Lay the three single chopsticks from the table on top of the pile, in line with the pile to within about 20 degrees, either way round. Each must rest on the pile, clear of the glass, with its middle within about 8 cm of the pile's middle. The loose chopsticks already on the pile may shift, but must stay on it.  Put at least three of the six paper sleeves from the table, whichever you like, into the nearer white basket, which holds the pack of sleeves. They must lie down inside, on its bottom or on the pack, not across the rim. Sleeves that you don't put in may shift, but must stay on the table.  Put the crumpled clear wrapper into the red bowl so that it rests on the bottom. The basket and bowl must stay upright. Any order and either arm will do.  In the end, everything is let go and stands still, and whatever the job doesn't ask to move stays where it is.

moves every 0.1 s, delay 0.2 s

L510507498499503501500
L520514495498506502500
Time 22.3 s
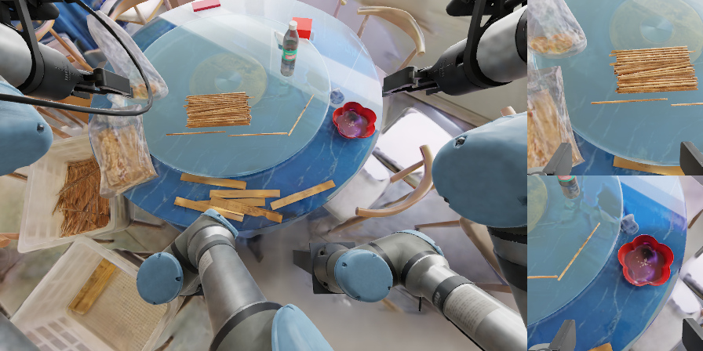C571 R579587330500588547600499502088 L424586329501587549600499500088

R501506507499500500500 L539526491496511503495
R501512513498500500500 L549533488495515504495
R503524527495499500500 L558539487494517504491
R504530534494499500500 L558539486494517505495
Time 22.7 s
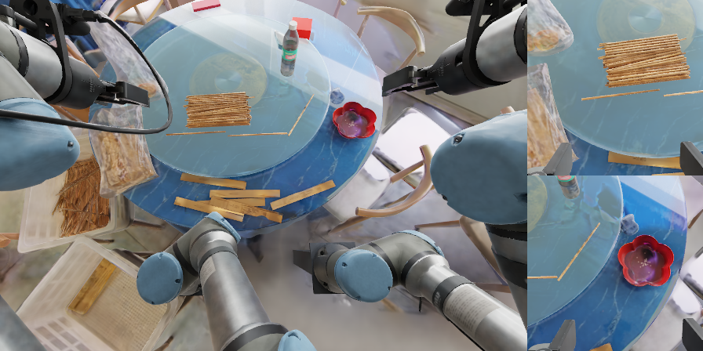C571 R579588331500588547600499502088 L433592327503589546600502491085

R505537542493499500500 L558539486494517505492
R504537544493500499500 L559539486494518505500
R505538545492499499500 L558540486493518504492
R505538545493499500500 L558541486493517504500
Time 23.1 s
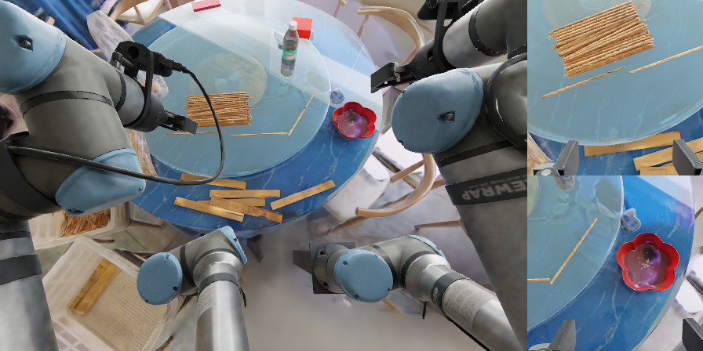C571 R580600344500592540600499503088 L454607321506592538595506469077

R505538545493499500495 L558541486493517504492
R504538545493499500495 L558540486494517505500
R505538545492499500494 L558540486494518505493
R505538545493499500500 L558540486494517505500
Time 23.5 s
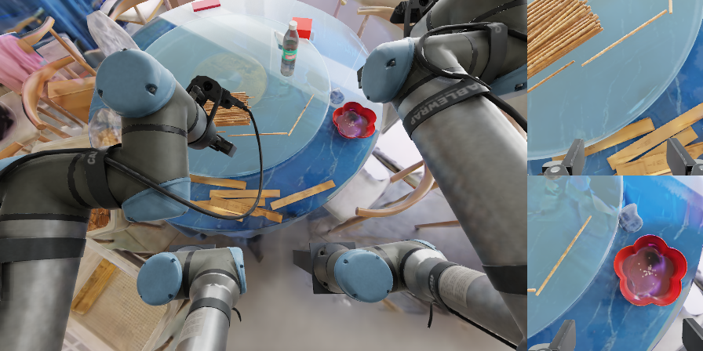C571 R582614361500595531600499505086 L476622316509596528585507448069

R505538545493499500500 L558541486493517504493
R505538545493499499500 L558540486493517504495
R505539545492500500500 L558540486494518505492
R505539545492500499500 L558540486494518505495
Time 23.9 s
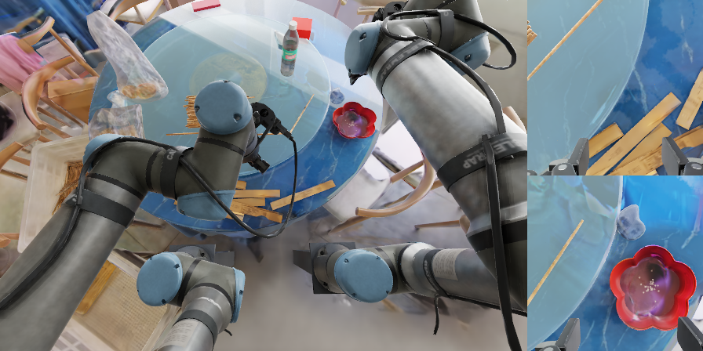C571 R584628377499598522600499506082 L497637311508598518571507430062

R505539544492499500500 L558540486494517505492
R505539544493499500500 L558540487493517504500
R505541543493499500495 L557542487494517504493
R505542543492499500495 L555544487494518504500
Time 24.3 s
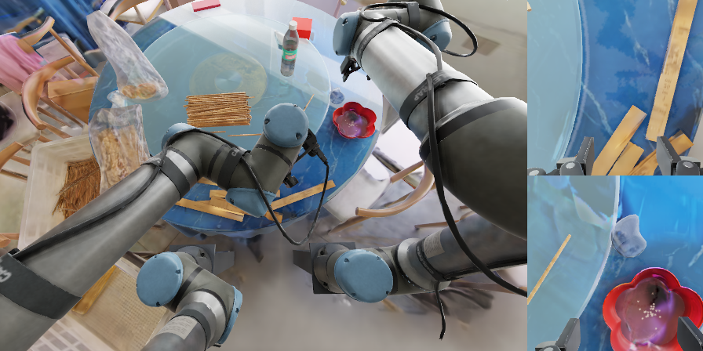C571 R586642393500599512600499507082 L518652306505600508553504415053

R505545539492499499494 L547550488495513504495
R505548536493499500500 L540555491497509503500
R503550526496500500500 L524549495499504501500
R503551521 L513539497
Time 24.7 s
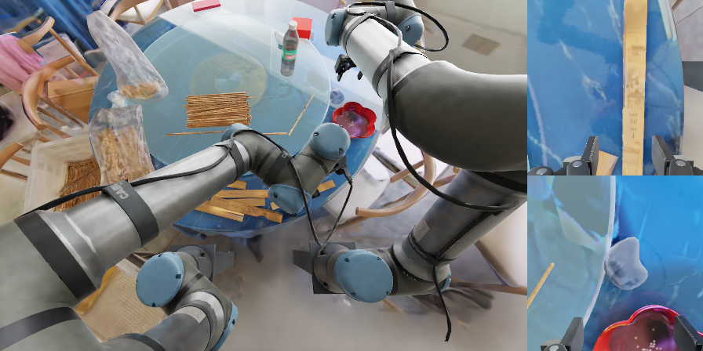C571 R587658409500600502600500508076 L537669301501600501535500406047

R501541511 L503520499
R501532506 L502509499
R500515501
R500508500
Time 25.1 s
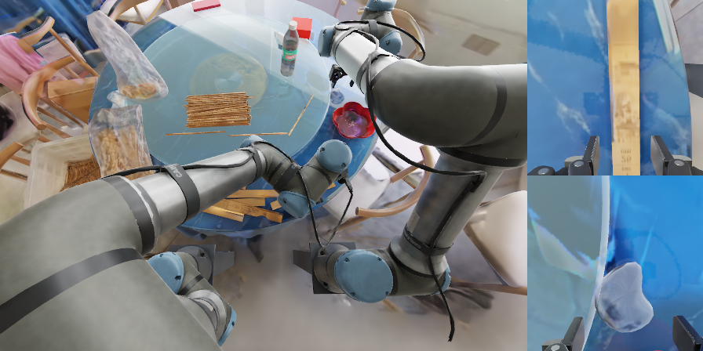C571 R588674416500600500600500508075 L542681300500600500533500406046

hold
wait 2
R501506499 L500511499500499500495
R502511499 L500522498500498500495
R502514499 L500525497499498500495
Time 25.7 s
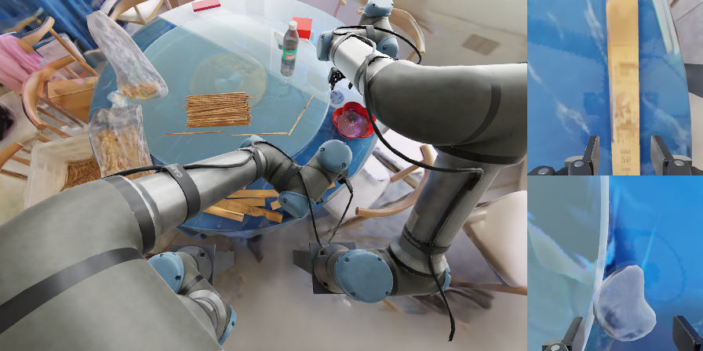C571 R588677416500600500600500508075 L542682300500600500533500406046

R501512499 L500519498
R501511499 L500510499
R501511500 L499504500
R501507500
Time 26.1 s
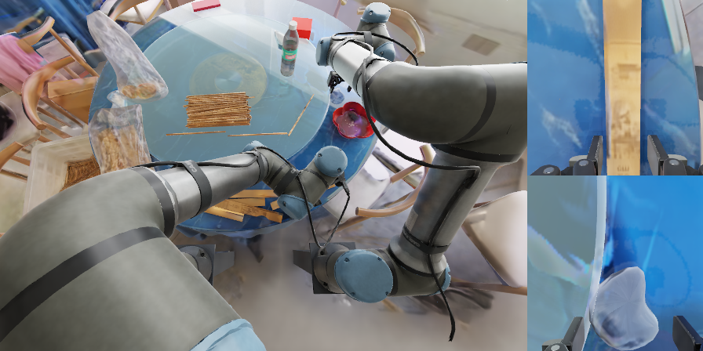C571 R589681415500600500600500508075 L543689299500600499535499406041

R500503500
hold
hold
hold
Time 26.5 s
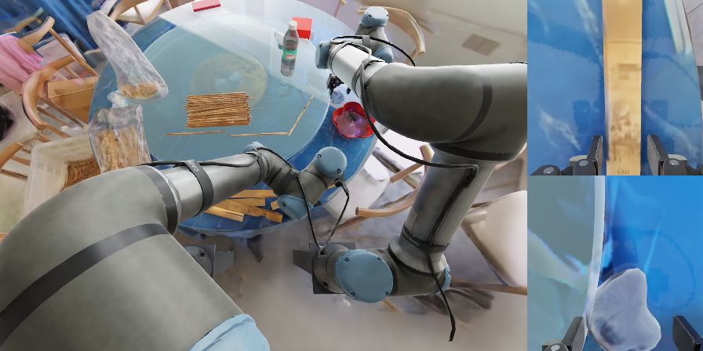C571 R589684415500600500600500508075 L543690299500600499535499406041

L500500500
L500501500
hold
L500501500
L500502500
hold
hold
L500501500
L500501500
L500502500
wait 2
L500501500
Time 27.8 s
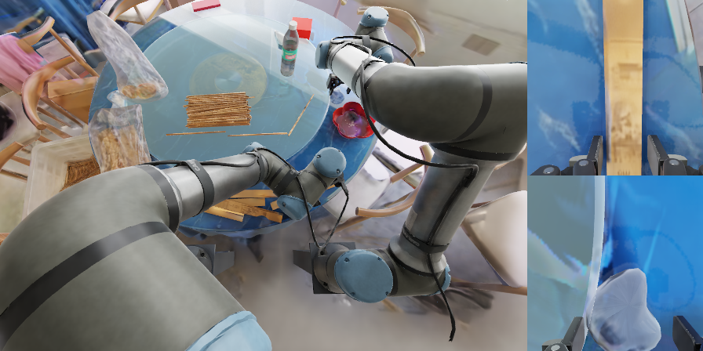C571 R589684415500600500600500508075 L543690299500600499535499406041

hold
L500501500
L500501500
L500501500
L500500500
hold
L500499500
L500498500
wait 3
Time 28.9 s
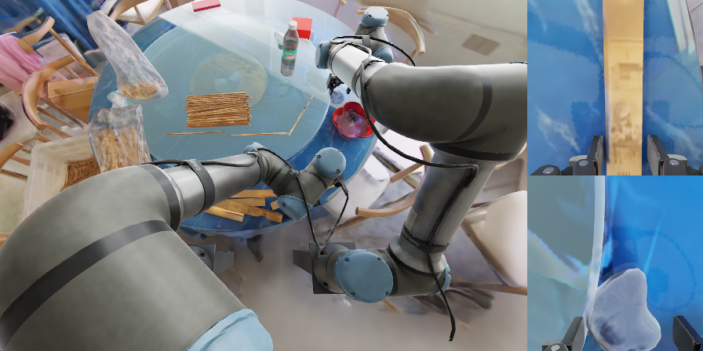C571 R589684415500600500600500508075 L542691299500600499535499406041

hold
R500501500
R500502500
hold
R500503500
R500504499
R500505499
R500506499
R500506499
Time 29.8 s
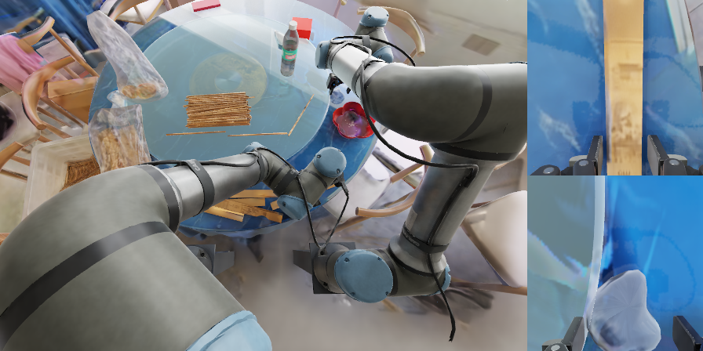C571 R589684416500600500600500508075 L543690299500600499535499406041

R500506499
R500505499
R500505499
R500506499
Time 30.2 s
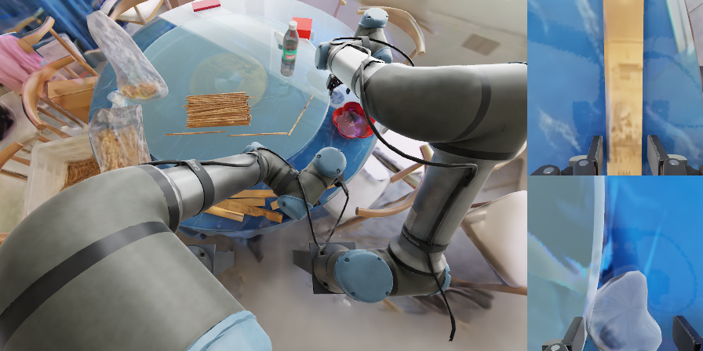C571 R589685416500600500600500508075 L543690299500600499535499406041

R500505499
R500506498
R500505498
R500506499
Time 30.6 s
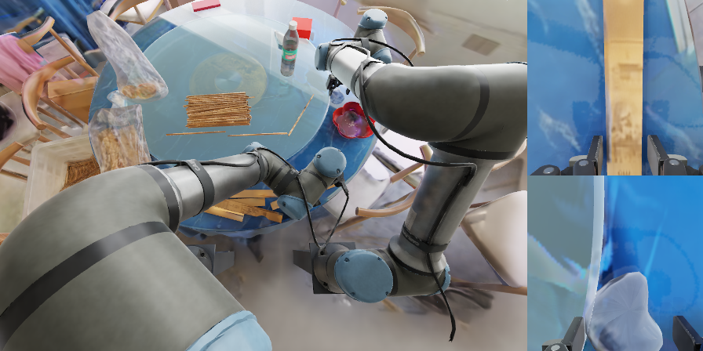C571 R589685416500600500600500508075 L543690299500600499535499406041

R500500500
hold
hold
R500502500
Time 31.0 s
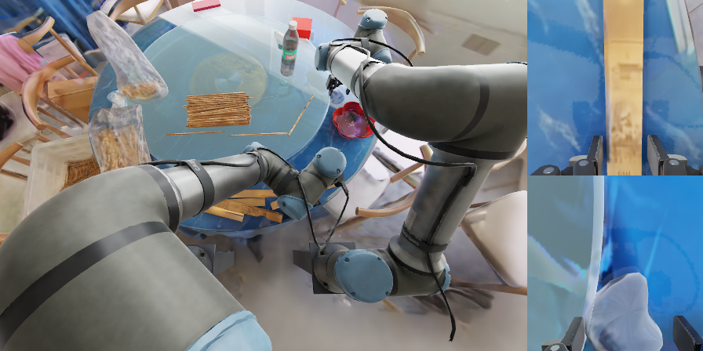C571 R589685416500600500600500508076 L543690299500600499535499406041

R500502500
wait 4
R507500500
R513500499
R519500499
